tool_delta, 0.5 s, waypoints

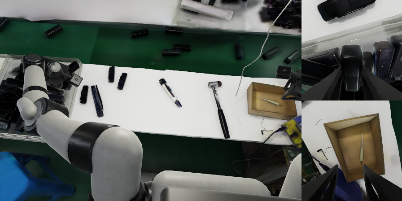R 534 723 392, -18 98 10, 42 -1 91, 44. L -402 803 485, -14 99 4, -31 0 -95, 31. Camera 878, 0 90 45, 100 0 0

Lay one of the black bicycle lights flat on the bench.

R500500500500500500501 L493499459500500500486
